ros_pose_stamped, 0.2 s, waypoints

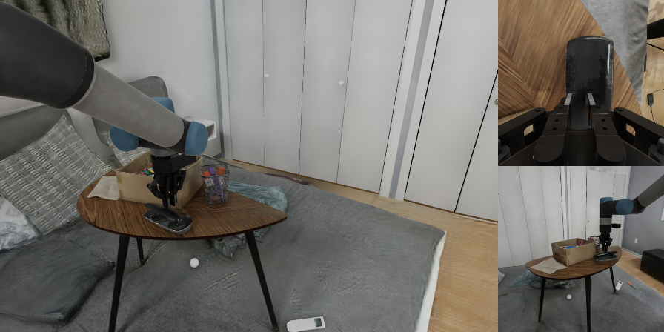R 664 -34 74, 0 0 -100, -89 46 0, 16. Camera -159 -383 566, 91 12 -40, 13 -99 -1
pose: {position: {x: 0.6639, y: -0.0335, z: 0.0738}, orientation: {x: -0.521, y: 0.854, z: 0.002, w: 0.001}}
gripper: {position: 0.0160}

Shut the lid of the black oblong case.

pose: {position: {x: 0.6593, y: -0.0285, z: 0.0686}, orientation: {x: -0.521, y: 0.853, z: 0.002, w: 0.002}}
